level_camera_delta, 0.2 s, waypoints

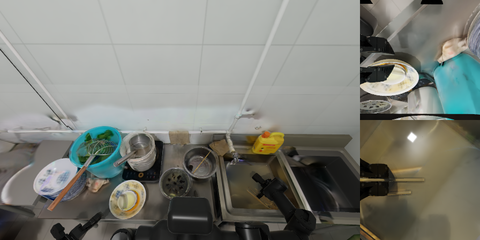R 625 1276 369, -1 100 1, 80 0 60, 5. L -481 1038 188, 25 70 67, 56 -67 48, 25. Camera 1163, 0 73 68, 100 0 0

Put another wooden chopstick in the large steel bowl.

R500500500500500500495 L500500500500500500501
